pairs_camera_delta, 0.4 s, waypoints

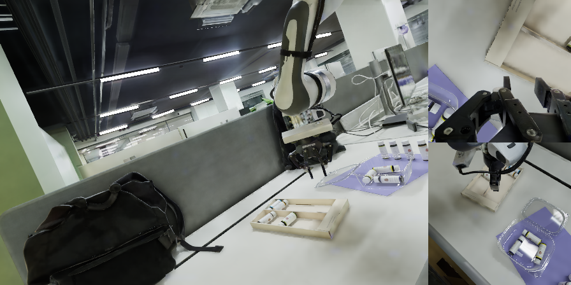R 343 104 698, 36 93 7, -86 30 41, 33. Camera 391, -38 -93 -6

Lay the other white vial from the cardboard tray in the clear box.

position x=-103 y=+84 z=+19 rotation rx=+13.0 ry=+34.5 rz=+0.6 grip=-1
